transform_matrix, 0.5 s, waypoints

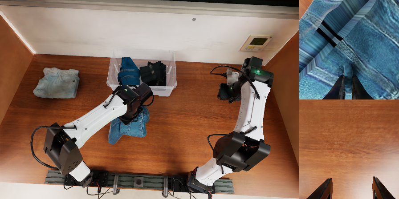R 370 -365 236, 24 1 -97, 2 -100 -1, 41. L 267 65 166, 10 11 -99, 75 -66 0, 9. Camera -1 -30 893, 45 1 -89, 5 -100 2
right matrix: 0.970 0.017 0.243 0.370 0.015 -1.000 0.013 -0.365 0.243 -0.009 -0.970 0.236; gripper: 0.041
left matrix: 0.653 0.751 0.101 0.267 0.743 -0.660 0.112 0.065 0.151 0.002 -0.989 0.166; gripper: 0.009

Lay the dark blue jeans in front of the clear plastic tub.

right matrix: 0.970 0.017 0.242 0.370 0.015 -1.000 0.013 -0.365 0.242 -0.009 -0.970 0.236; gripper: 0.042
left matrix: 0.630 0.773 0.077 0.269 0.765 -0.635 0.107 -0.007 0.132 -0.009 -0.991 0.137; gripper: 0.000
